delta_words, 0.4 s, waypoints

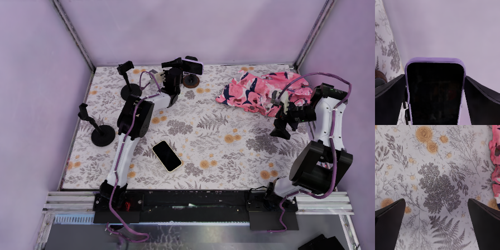R 314 771 442, -65 70 29, 39 -1 92, 86. L -73 843 834, -11 17 98, 2 -98 18, 76. Camera 955, -3 87 50, 100 3 0

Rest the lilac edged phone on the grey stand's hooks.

R right 0 tipaway 0 open 1 L left 2 down 8 near 3 tipnear 1 open 11
